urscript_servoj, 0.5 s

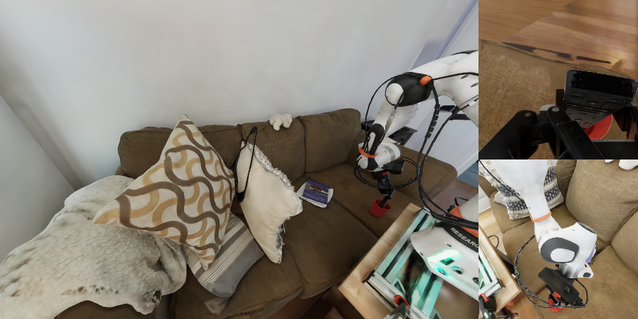R joints -14 58 -30 -119 -11 145 -37, 197 -405 181, -65 -16 -74, -18 98 -5, 46. Camera 147 671 796, 69 -45 -57, -52 -85 5
servoj([-0.2461, 1.0054, -0.5283, -2.0854, -0.1893, 2.5275, -0.6544])
rq_move(122)

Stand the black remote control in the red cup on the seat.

servoj([-0.3043, 1.0403, -0.5138, -2.0029, -0.1980, 2.4845, -0.7235])
rq_move(239)
